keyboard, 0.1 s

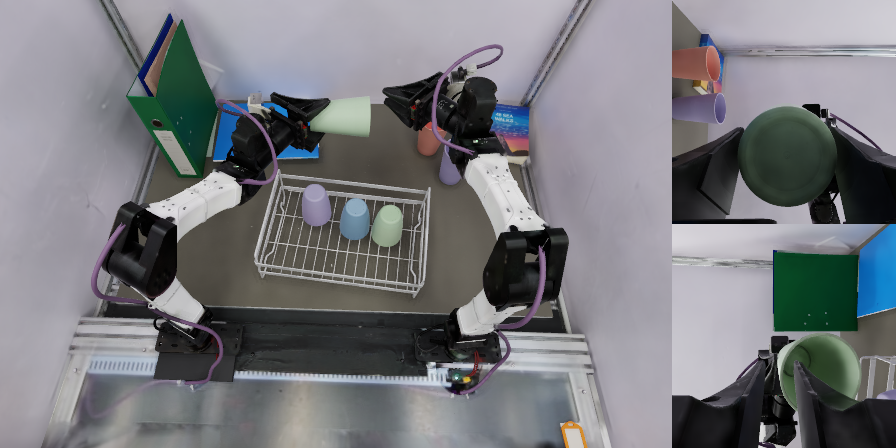R 113 604 634, -66 8 74, 12 99 0, 25. L -31 653 626, 60 2 80, 1 -100 2, 70. Camera 970, 0 88 47, 100 0 0

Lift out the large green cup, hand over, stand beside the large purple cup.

R> a7 f3 s1 z10 L> x40
